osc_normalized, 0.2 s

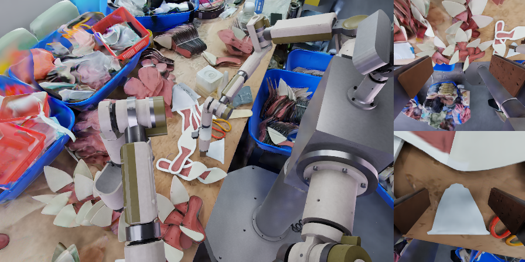R 416 -68 27, 4 1 -100, 33 -94 1, 84. L 416 369 446, 3 1 -100, 0 -100 -1, 84. Camera 175 547 1073, 24 -53 -81, -91 -41 0

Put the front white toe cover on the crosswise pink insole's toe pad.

[-0.007, -0.003, -0.009, 0.000, 0.000, 0.000, -1.00, 0.000, 0.000, 0.000, 0.000, 0.000, 0.000, -1.00]
